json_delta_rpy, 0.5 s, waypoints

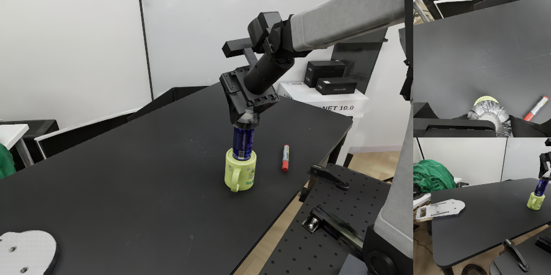R 390 -187 219, 62 -18 -77, -27 -96 0, 68. Camera 72 304 540, 56 -62 -55, -74 -67 0

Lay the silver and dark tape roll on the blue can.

{"arm": {"position": {"x": 2.0, "y": 1.1, "z": -5.0}, "rotation": {"roll": 0.3, "pitch": 0.7, "yaw": -0.2}, "grip": 0.38}}
